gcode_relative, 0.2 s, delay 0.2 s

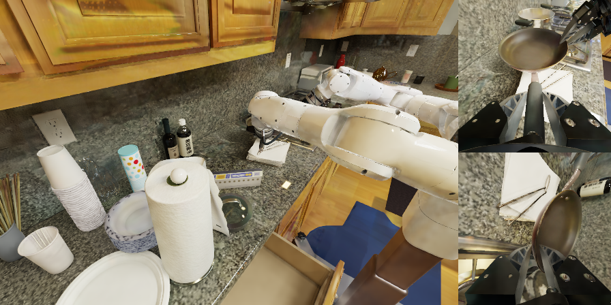R 586 -225 133, 58 20 -79, 71 35 61, 14. L 608 -36 138, 27 -65 -71, -93 -37 -1, 24. Camera 290 682 580, 48 -67 -57, -81 -58 0

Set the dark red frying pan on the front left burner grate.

T1 G91 G1 X0.2 Y0.1 Z0.7 A0.0 B0.0 C0.0 S31.7
T2 G91 G1 X-0.3 Y0.3 Z-0.3 A0.0 B0.0 C0.0 S0.0
